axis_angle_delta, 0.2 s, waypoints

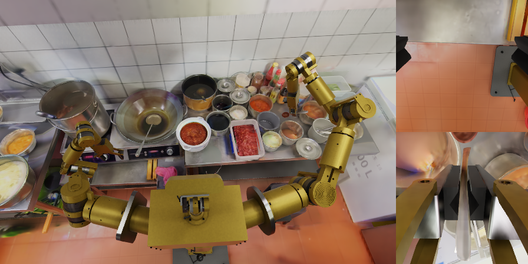R 503 -584 452, 6 -40 -91, 88 -41 24, 7. L 359 483 276, 2 -1 -100, 3 -100 1, 91. Camera -181 -10 1428, 52 -1 -85, -5 -100 -2

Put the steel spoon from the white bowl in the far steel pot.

right position: -3.4 -11.6 0.1; rotation: -0.92 0.38 0.01 10.1; gripper: 0.0
left position: 0.0 0.0 0.0; rotation: -0.93 -0.27 0.24 0.1
